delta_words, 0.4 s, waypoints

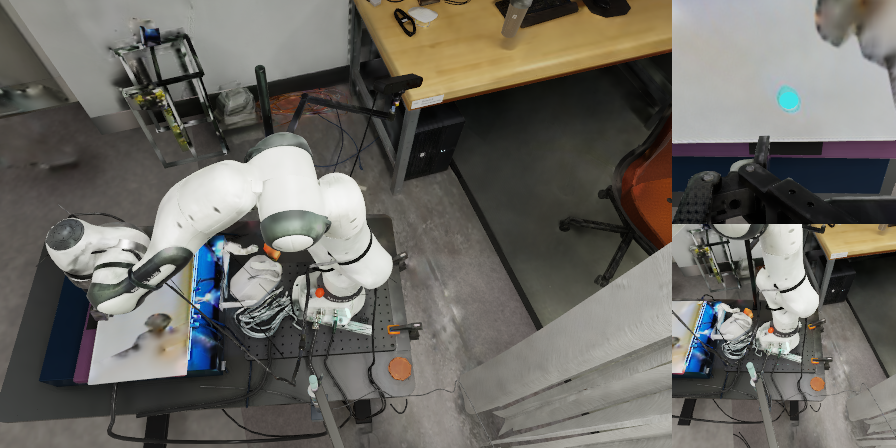R -571 1073 385, -17 99 -1, 9 1 -100, 88. Camera 1351, 0 87 49, 100 0 0

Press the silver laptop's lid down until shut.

done
